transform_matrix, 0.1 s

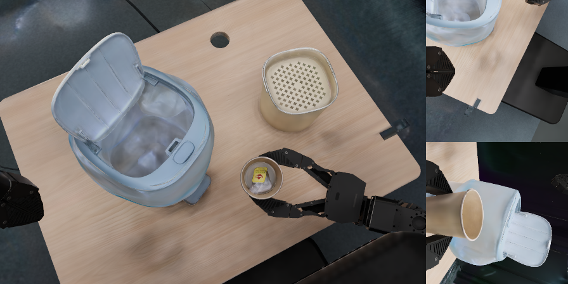R 264 -113 168, 68 71 -19, 73 -63 26, 59. L 331 204 340, -21 -11 -97, -45 89 0, 0. Camera 157 30 835, 29 -15 -95, -45 -89 0
right matrix: -0.059 0.729 0.682 0.264 0.315 -0.634 0.706 -0.113 0.947 0.257 -0.192 0.168; gripper: 0.059
left matrix: -0.868 -0.449 -0.211 0.331 -0.435 0.894 -0.110 0.204 0.238 -0.004 -0.971 0.340; gripper: 0.000

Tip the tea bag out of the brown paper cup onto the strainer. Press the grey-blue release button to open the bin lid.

right matrix: -0.066 0.728 0.683 0.268 0.331 -0.630 0.703 -0.118 0.941 0.272 -0.199 0.169; gripper: 0.056
left matrix: -0.868 -0.449 -0.211 0.331 -0.435 0.893 -0.110 0.204 0.238 -0.004 -0.971 0.340
